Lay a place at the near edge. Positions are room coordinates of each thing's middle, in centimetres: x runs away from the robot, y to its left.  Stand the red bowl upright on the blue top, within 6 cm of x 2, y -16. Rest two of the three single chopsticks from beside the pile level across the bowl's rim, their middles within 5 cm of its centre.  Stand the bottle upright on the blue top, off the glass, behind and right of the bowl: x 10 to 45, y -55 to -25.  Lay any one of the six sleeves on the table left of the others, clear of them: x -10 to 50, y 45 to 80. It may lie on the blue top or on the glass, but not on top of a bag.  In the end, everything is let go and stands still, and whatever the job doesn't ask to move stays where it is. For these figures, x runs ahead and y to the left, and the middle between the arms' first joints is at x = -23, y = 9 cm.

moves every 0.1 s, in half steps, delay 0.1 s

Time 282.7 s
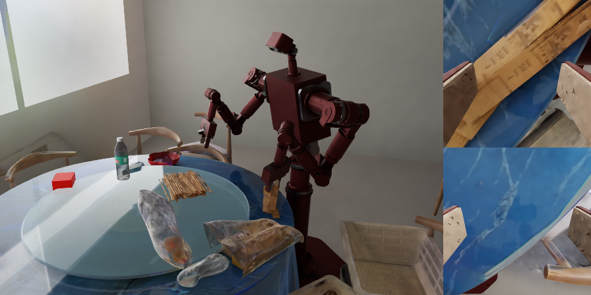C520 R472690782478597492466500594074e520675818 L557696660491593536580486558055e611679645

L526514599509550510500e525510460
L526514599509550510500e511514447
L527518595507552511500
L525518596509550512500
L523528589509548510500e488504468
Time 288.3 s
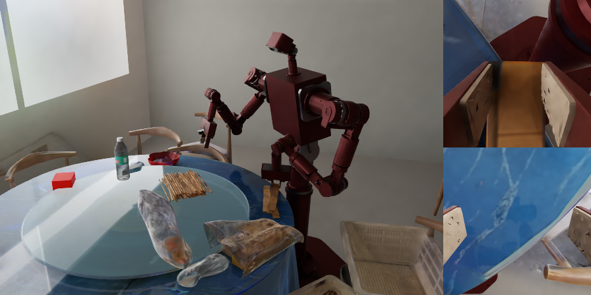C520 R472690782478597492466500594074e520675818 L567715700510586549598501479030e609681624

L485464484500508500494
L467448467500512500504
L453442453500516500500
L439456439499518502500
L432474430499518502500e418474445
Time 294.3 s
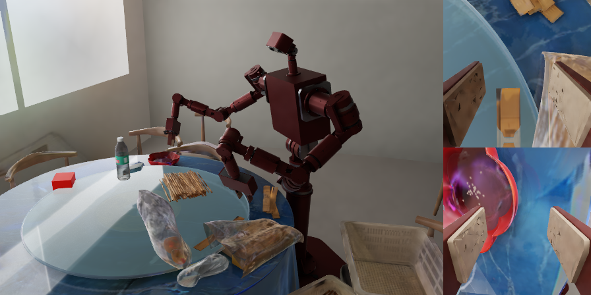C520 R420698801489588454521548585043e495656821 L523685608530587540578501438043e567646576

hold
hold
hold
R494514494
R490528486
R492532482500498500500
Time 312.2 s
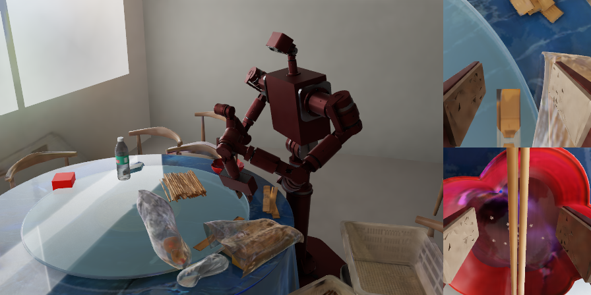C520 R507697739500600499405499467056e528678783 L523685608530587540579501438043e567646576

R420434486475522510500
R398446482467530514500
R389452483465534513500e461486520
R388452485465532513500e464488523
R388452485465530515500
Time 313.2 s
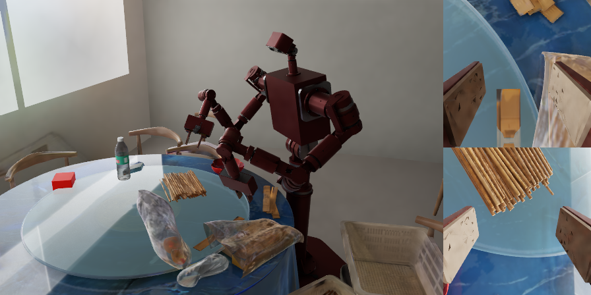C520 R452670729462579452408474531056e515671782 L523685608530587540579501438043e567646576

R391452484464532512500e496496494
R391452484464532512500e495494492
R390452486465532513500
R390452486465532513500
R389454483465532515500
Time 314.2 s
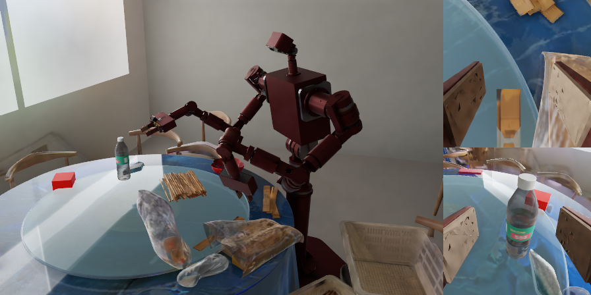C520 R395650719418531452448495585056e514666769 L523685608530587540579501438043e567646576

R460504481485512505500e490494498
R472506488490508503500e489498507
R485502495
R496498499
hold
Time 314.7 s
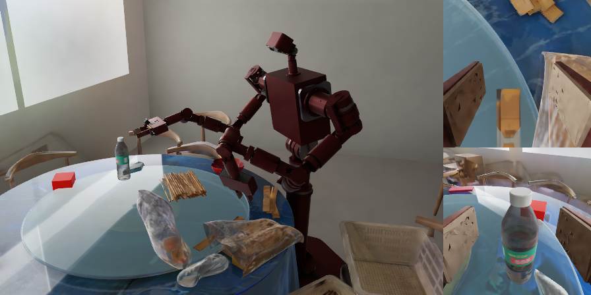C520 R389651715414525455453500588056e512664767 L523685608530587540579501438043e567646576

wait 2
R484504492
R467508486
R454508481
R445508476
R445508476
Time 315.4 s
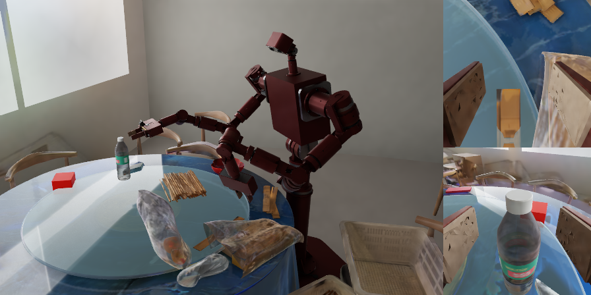C520 R380654712414525455454501589056e507659767 L523685608530587540579501438043e567646576

R449508477
R460506481
R469504485
R478502490
R483500494
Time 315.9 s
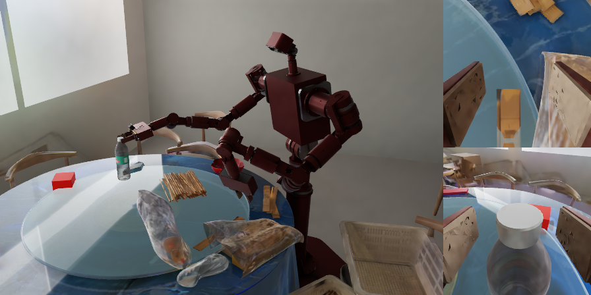C520 R370656707414525455454501589056e498652767 L523685608530587540579501438043e567646576

R492500497
hold
hold
hold
R500500500500502500460
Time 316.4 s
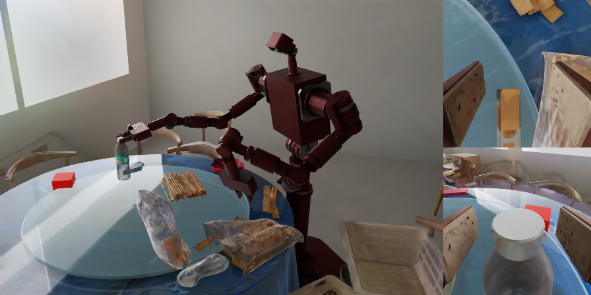C520 R369656706414525455454501589056e497651767 L523685608530587540579501438043e567646576

R500500500500502500460
R500500500500500500468
R500500500500500500471
R500500500500500500471
R500500500500500500471
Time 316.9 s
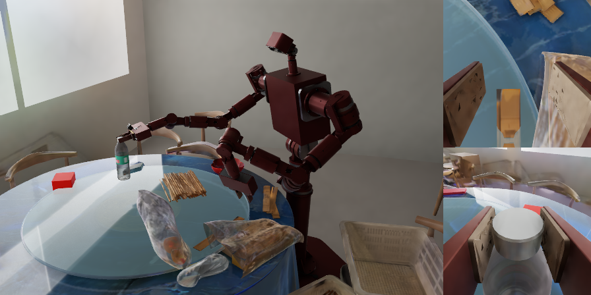C520 R369656707414525456454500589029e498651767 L523685608530587540579501438043e567646576

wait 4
R506484502
R509466503
R524452515
R539444527
R557462542
R570484553
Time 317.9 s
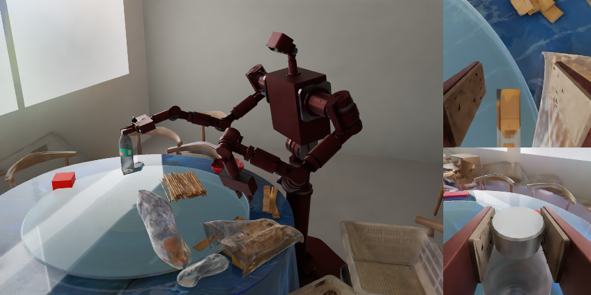C520 R375646712414525456454500589029e502654766 L523685608530587540579501438043e567646576

R574500561
R572502565
R565502573
R556504580
R543504586e524536562
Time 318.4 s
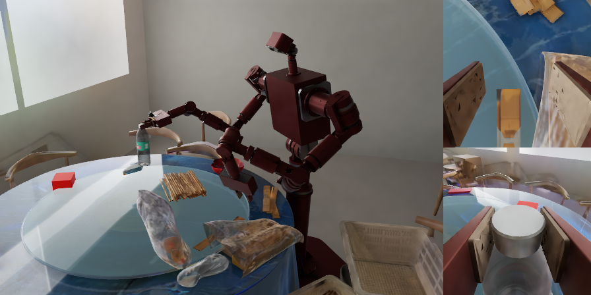C520 R395645730414525455454501589029e515668774 L523685608530587540579501438043e567646576

R535504591e517532570
R532504595
R527502595
R525504594
R527506595
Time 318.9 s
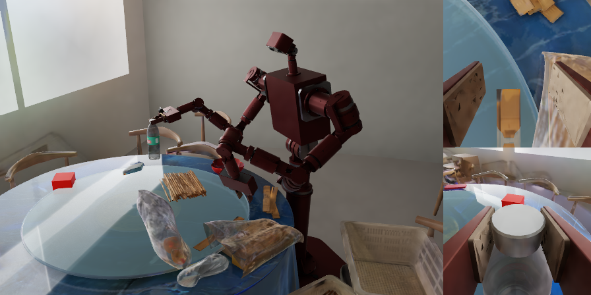C520 R403646754414525455454501589029e520675790 L523685608530587540579501438043e567646576

R525528588
R522546580
R517558557
R512562538
R506550524
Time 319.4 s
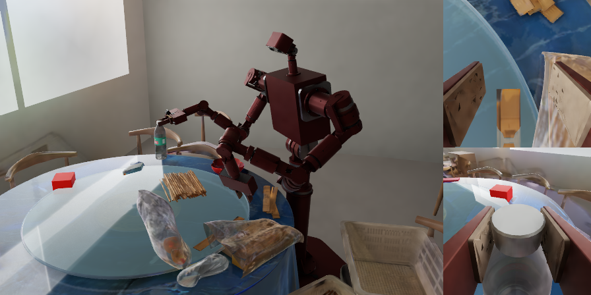C520 R408657772414525455454501589029e529679803 L523685608530587540579501438043e567646576

R504536512
R502524507
R502518505
R501512503
R501508503
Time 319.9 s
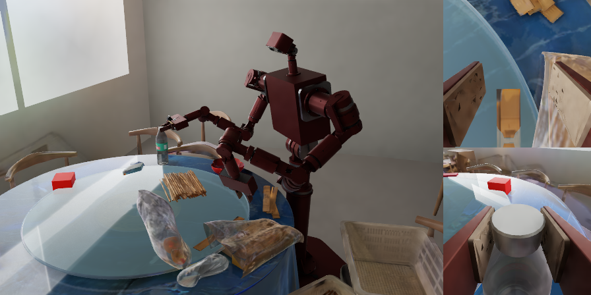C520 R409664774414526455454501589029e534680806 L523685608530587540579501438043e567646576

hold
hold
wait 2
R500498500500500500527
R500500500500500500527
R500500500500500500517
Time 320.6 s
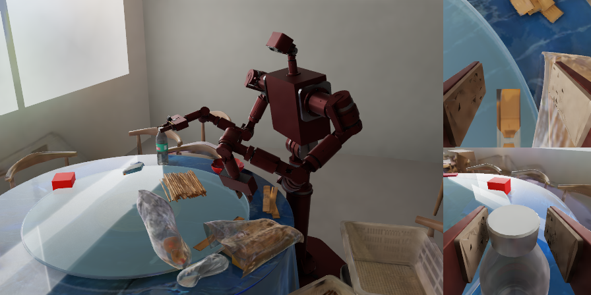C520 R409664775414525455454501589055e535680806 L523685608530587540579501438043e567646576

hold
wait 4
R516492508
R534482517
R554464528
R564448534
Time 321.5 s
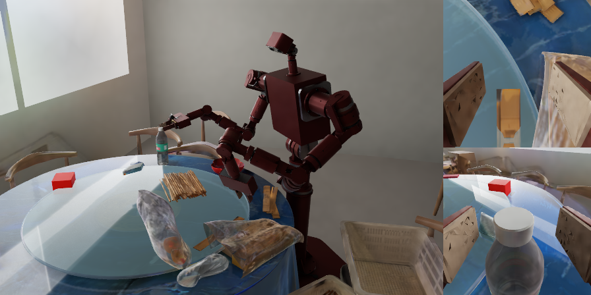C520 R414660777414525455454501589055e537681808 L523685608530587540579501438043e567646576

R552452527
R537458520
R519476511
R505494504
hold
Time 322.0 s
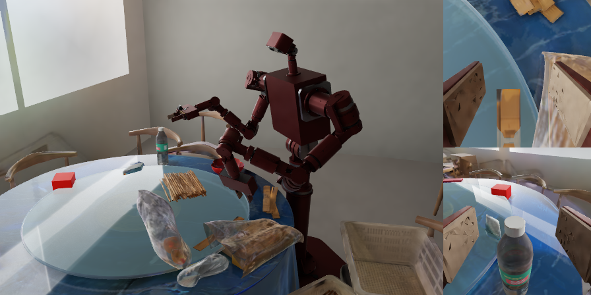C520 R424650782414524455454500589055e540681813 L523685608530587540579501438043e567646576

hold
hold
hold
hold
hold
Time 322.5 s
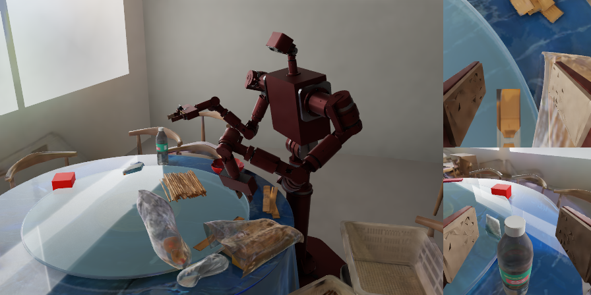C520 R424650782414524455454500589055e540681813 L523685608530587540579501438043e567646576

hold
hold
hold
hold
hold
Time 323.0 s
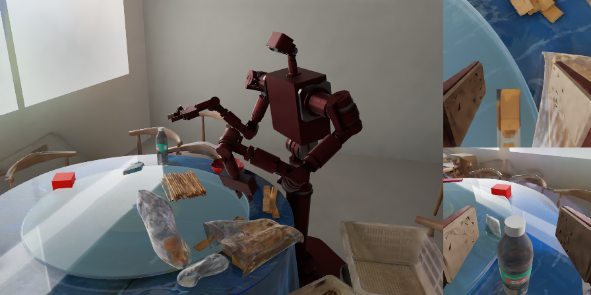C520 R424650782414524455454500589055e540681813 L523685608530587540579501438043e567646576

hold
hold
hold
hold
hold
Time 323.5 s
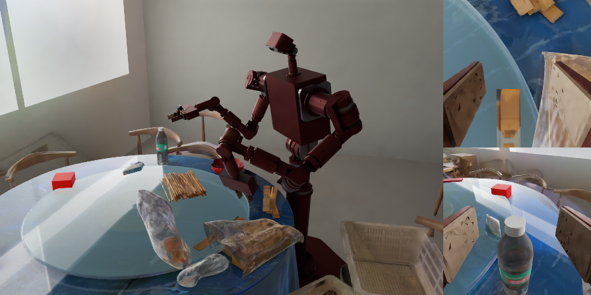C520 R424650782414524455454500589055e540681813 L523685608530587540579501438043e567646576

done
